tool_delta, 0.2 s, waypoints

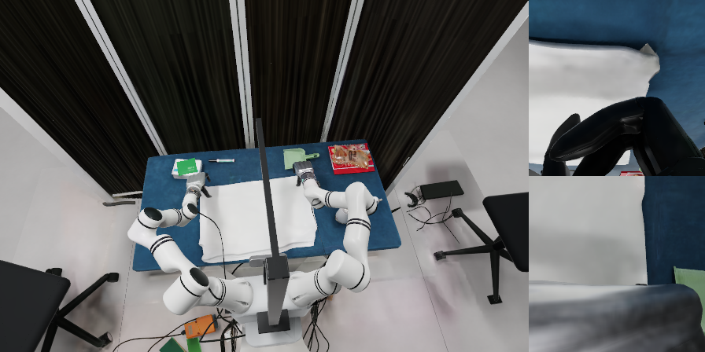R 133 1266 740, -42 91 -5, -13 0 99, 64, tips -26 88 126, -38 138 141, -42 82 97, -58 80 89, -63 82 58. L -282 1264 688, 49 87 8, -14 -2 99, 76, tips 11 77 137, 23 139 147, 29 81 92, 42 77 76, 60 72 74. Camera 1334, -1 86 51, 100 2 0

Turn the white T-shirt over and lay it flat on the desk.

R490528532501500499507i500500500 L513520533501501499496t500499501
